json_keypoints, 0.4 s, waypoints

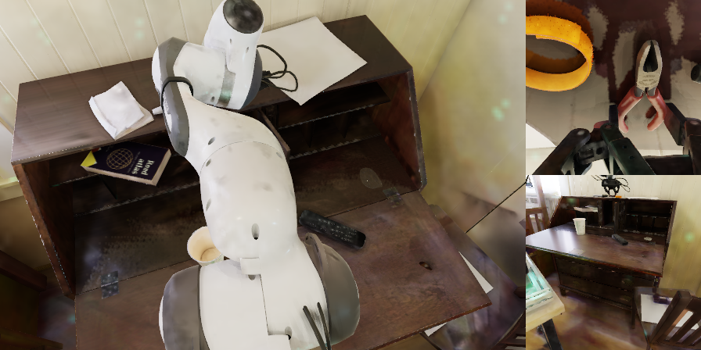R 858 314 260, 46 39 -80, -65 76 0, 48. Camera 197 69 837, 55 9 -83, 15 -99 0
{"arm": {"points": [803.2, 266.9, 355.4, 880.2, 288.6, 259.8, 836.3, 339.9, 259.8]}}

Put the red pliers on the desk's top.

{"arm": {"points": [802.1, 266.5, 355.0, 884.0, 281.2, 258.6, 828.6, 345.8, 258.9]}}
